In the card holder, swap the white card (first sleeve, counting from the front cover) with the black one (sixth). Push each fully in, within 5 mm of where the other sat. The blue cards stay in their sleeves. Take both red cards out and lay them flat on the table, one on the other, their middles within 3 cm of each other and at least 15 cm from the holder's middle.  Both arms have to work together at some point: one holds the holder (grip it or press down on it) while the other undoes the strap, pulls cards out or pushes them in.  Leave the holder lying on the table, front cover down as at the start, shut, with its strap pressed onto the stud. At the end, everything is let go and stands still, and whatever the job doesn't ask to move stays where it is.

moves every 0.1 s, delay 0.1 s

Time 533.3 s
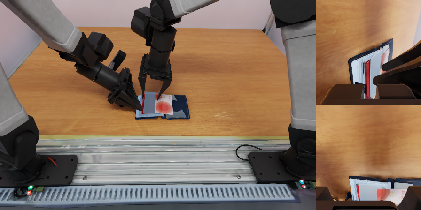C546 R498598355483598498598517502042 L491598346577563492563422500000

L511481508501499495500
L509484508502500494500
L509487508502500494500
L509490508502500494500
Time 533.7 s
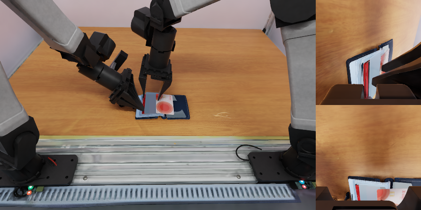C546 R498598355483599499599517502042 L492599345577563492564423501000

L508493508502500494500
L507495507501500495500
L507498507501500496500
R498500499 L506500507501499496500
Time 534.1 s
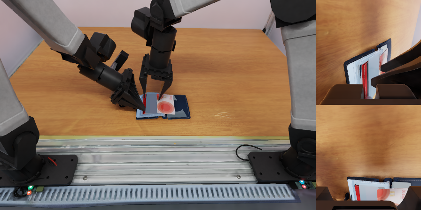C546 R499598355484599499599516503042 L493599346578562493562421500000

R498500499 L506501507501499497500
R497500499 L505502506
R497500499 L504504506
R497500499 L504503506
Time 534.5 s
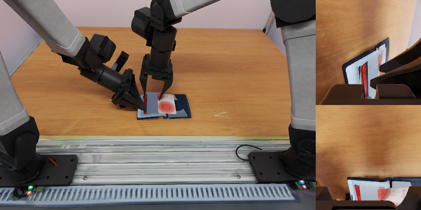C546 R499598355484599499599516503043 L494598346581558492558419500000

R497500499 L503503506
R497500499 L503503506
R497500499 L503503506
R497500499 L503503506
R497500499 L503503506
R497500499 L503503506
R497500499 L503503506
R498500499 L503503507
R498500499 L503503506
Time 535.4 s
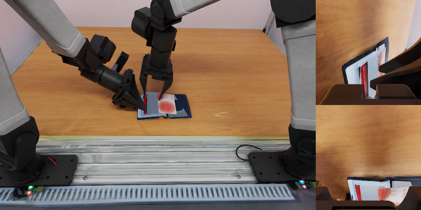C546 R499598355484599499599516503043 L494599346581557491558418500000

L503503506
L503503506
L503503506
L503504506
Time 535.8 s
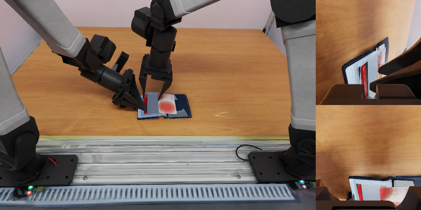C546 R498598355483598498598517502043 L494598346582557491557418500000

L503504506
L500502505502497502500
L497501504502494502500
L494500503501492502500
L492499502501491503500
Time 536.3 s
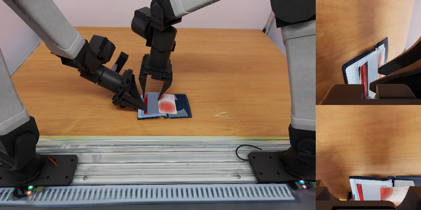C546 R498598355483598498598517502043 L494598346582557493557418500000

R499499501 L490498501500491503500
R499498502 L488497500499490502500
R499496505 L490493500499493501500
R498494506 L491489501498495501500
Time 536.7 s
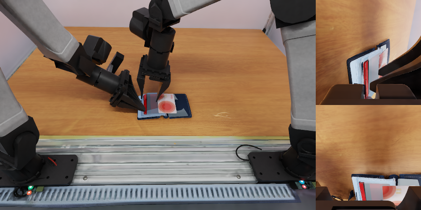C546 R497598353482598497598518502043 L492599345581559500559419503000

R498496506 L494483504500497499500
R498498507 L497479507502498497500
R499499508 L498478507502499496500
R499501508 L500481507502499495500
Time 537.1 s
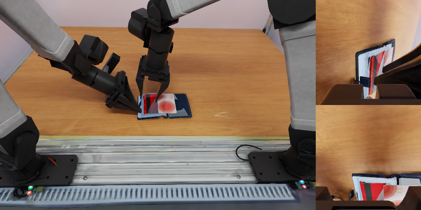C546 R496598353483598496598518502043 L490599344578563500563422507000

R499503508 L501482509503500495500
R498505508 L502483509504500494500
R498507508 L502483510504500494500
R499507508 L502483509504500494500
R499506508 L502483509504500494500
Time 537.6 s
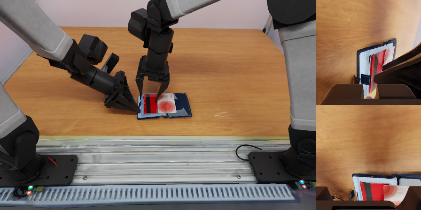C546 R496598353482598496598518502043 L489598344578563501563423508000

R499507508 L503484507503501495500
R499507508 L503488505502501496500
R500507508 L502492503501501497500
R501507508 L501497500
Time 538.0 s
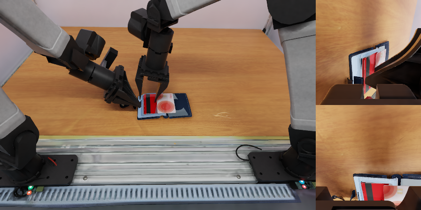C546 R496598353482598496598518502043 L490595346580560503560420506000

R501506507
R501506507
R501507507
R501507507
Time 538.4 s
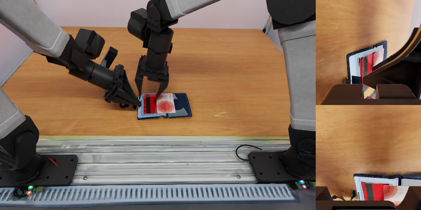C546 R495598353481598496598519502043 L490594346581559502559419506000

R501506507
R501507507
R501507507
R502507507
R502506506
R502506507
R502506507
R502506507
R502506507 L504501501
R502506507 L508502501
R502506507 L511502503
R502506507 L513504503
R503506506 L513505502497498502500
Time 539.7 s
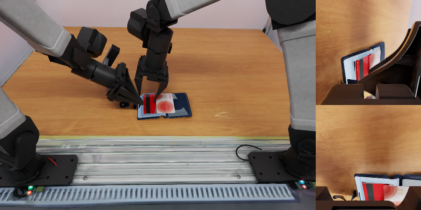C546 R495598353481598496598519502043 L492593347581558503558419503000

R503506507 L513506502497498502500
R502506506 L511507503
R501506506 L509507504
R500505507 L507508505
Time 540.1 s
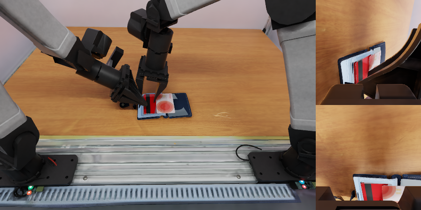C546 R496598353482598496598518502039 L494594346581559502558419506000

R500505506 L507509505
R500505506 L506510506
R500505506 L505511506501498502500
R499505506 L505512506501498503500
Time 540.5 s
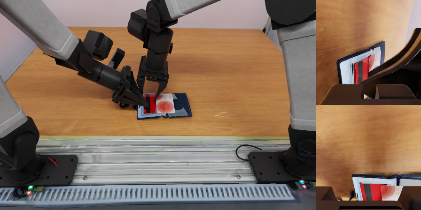C546 R496598353483598496599517502037 L495595346582557500557418506000

R499505506 L505513506501498503500
R499505506 L505514506501497503500
R499505506 L504513506501497503500
R499505506 L504513505500497503500
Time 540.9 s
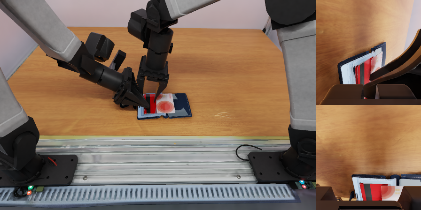C546 R496599353483598496599517502037 L495596347582557500557418505000

R499505506 L504514505501497504500
R498504506 L503514505501497504500
R498504506 L502514505501496505500
R498504506 L502514505501496505500
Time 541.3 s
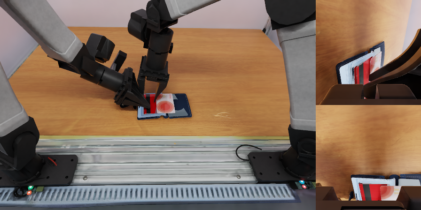C546 R497599353484599496599516502035 L496596347583555499555417505000

R498504506 L502514505501496506500
R498504506 L502514505501496506500
R498504506 L502514505501496506500
R498504506 L502514505501496506500
R497504506 L502514505501496506500
R498504506 L501514505501496506500
R498504506 L501514505501496506500
R497504506 L502514505501496506500
R497504506 L502514505501496506500
R498504506 L501514505501496506500
R499505505501500500496 L502514505501496506500
R501505505 L502514505501496506500
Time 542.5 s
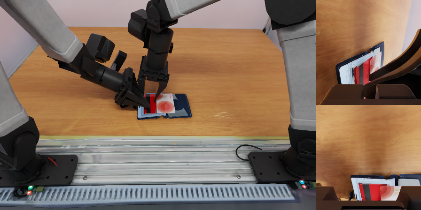C546 R497599353484599496599516501034 L496596347584555499555417505000

R503505505501499500491 L501514505501496506500
R505506505502499501493 L499513505500496505500
R506506505502499501490 L498510505500496504500
R507506504502500501492 L498508503500498503500
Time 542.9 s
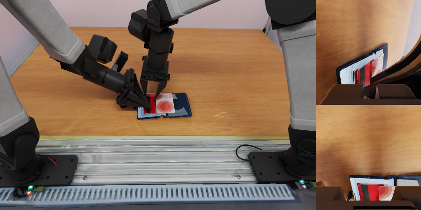C546 R497599353484599496599516502023 L497598347583556501556418505000

R508506505501500500490 L497508503500498503500
R507506505502500500494 L497508503501498503500
R507506505502500500495 L496508503501498504500
R505506505 L496509503501498504500
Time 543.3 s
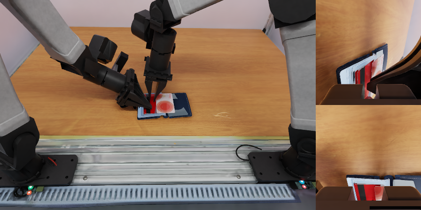C546 R499599353484599496599516502010 L497598347583556501556417506000

R504506505 L496509504501498504500
R504506504 L496508503501498504500
R505506504 L496508503501498504500
R505506504 L496508503501498504500
R505506504 L496508503501498504500
R505506505 L496508503501498503500
R505506505 L496508503501498503500
R505506504 L496508503501498504500
R505506505 L496508502501499504500
R505506504 L496508503501499503500
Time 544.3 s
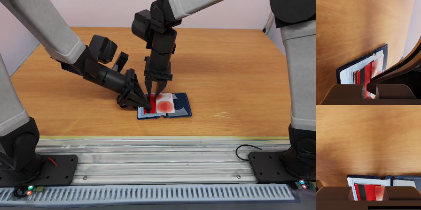C546 R499599353483598496599517502011 L497598347583556500556418506000

R505506504 L496508503501498503500
R505506504 L496508502501499503500
R505506505 L497508502501499504500
R504501505502501501500 L497508502501499504500
R503497506503501502500 L496508502502499503500
R502493507504501502500 L496508503502498503500
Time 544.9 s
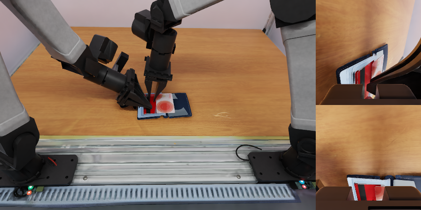C546 R499599353483598496598517502011 L497598347583556500556418507000

R502489507505501503500 L496508502502498503500
R507486507504499509500 L496508502502499503500
R512484505503496515500 L496509502501498504500
R518481501501494519500 L496508502501498504500
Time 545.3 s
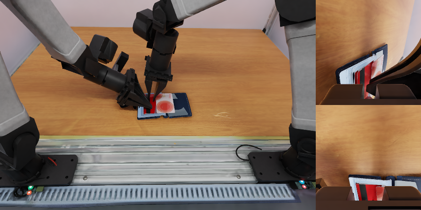C546 R498599354478597498597522503011 L498598348583556500556417506000

R524479500500493520500 L496508502502498504500
R526476498500491520500 L496508502502498504500
R524474496501490521500 L495509502501498504500
R521476495501491523500 L495508503501498504500
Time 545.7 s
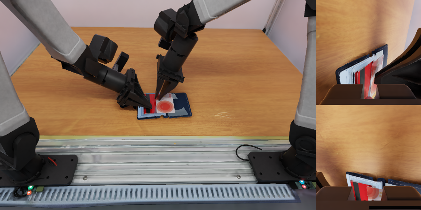C546 R504599355460591495591541506011 L498598348583556500556417506000

R521479495502493524500 L495508502501498504500
R523483495501495524500 L496508502502498504500
R523485494501496523500 L496508502502498504500
R522485495501496523500 L495509502501498504500
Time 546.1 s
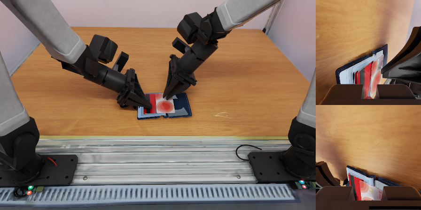C546 R510599355440580493579560508011 L498598348583556500556417506000

R521484495501497524500 L495509502501498504500
R521484495502497524500 L495508502502498504500
R521485495502497522500 L496508502502498504500
R516485495502497517500 L496508502501498504500
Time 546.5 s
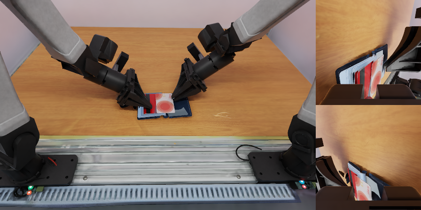C546 R516600355424564492564577506011 L498598348583556500556417506000

R508488496503497515500 L495509502501498504500
R502494496503497512500 L495508503502498504500
R502499495501498510500 L495508502502498504500
R503503494498499508500 L495509502501498504500
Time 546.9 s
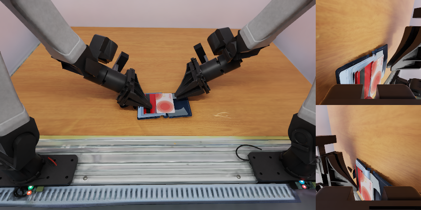C546 R517599355415552492551585510011 L498598348583556500556417506000

R504503496498500508500 L495508502501498504500
R503502497497501508500 L496508502501498504500
R504501497497501506500 L496508502502498504500
R505498497496501504500 L495509502502498504500
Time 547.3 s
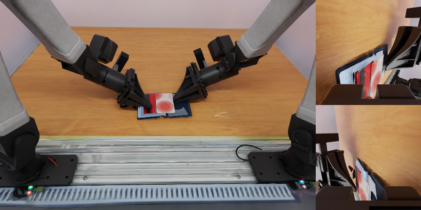C546 R516602354411545491544589511011 L498598348583556500556417506000

R505496498498501502500 L495509502501498504500
R505495500 L495509502501498504500
R505495500 L495508502501498504500
R505495501 L496508502502498504500
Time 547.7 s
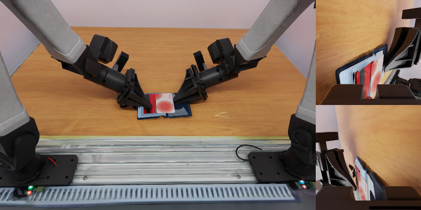C546 R516602353410543490542590509011 L498598348583556500556417506000

R505496501 L496508502502498504500
R504495501 L495509502501498504500
R502495501 L495509502501498504500
R501495501 L495508502501498504500
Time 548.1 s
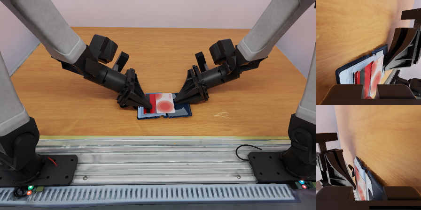C546 R517602353410543490542590508011 L498598348583556500556417506000

R500494501 L496508502501498504500
R500496501 L496509502501498504500
R500498500 L495509502502498504500
L495509502501498504500
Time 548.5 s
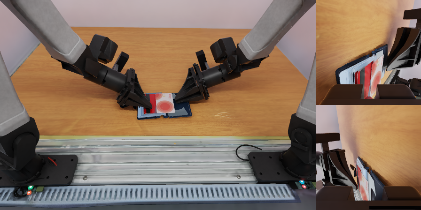C546 R517601354410542491541591509011 L498598348583556500556417506000

L495509502501498504500
L495508502501498504500
L495508502501498504500
R497501500 L496508502502498504500
R495501500 L496508502502498504500
R493502500 L495509502501498504500
R492503501 L495509502501498504500
R491505499 L495508502501498504500
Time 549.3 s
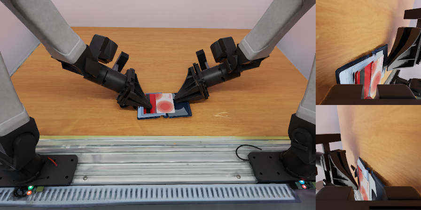C546 R517601354409542492541591509011 L498598348583556500556417506000

R491507498 L496508502501498504500
R491509498 L496509502502498504500
R491511498498501498500 L495509502501498504500
R494511497497501498500 L495509502501498504500
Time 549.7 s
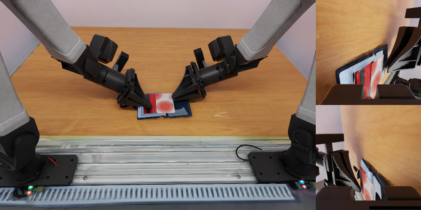C546 R514600355409540492539591511011 L498598348583556500556417506000

R496512497496501497500 L495509502501498504500
R498513497496501497500 L496508502501498504500
R498513497497501497500 L496508502502498504500
R498513497497500497500 L495508502502498504500
